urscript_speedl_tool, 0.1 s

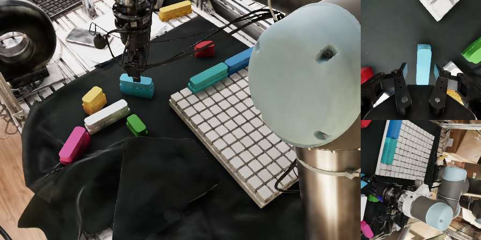R -105 632 641, 0 100 0, -16 0 -99, 56. Camera 716, 1 80 60, 100 -2 0

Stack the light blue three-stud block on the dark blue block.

speedl(in_tool([0.004, -0.002, -0.001, -0.01, 0.06, -0.01]), a=5)
rq_move(89)
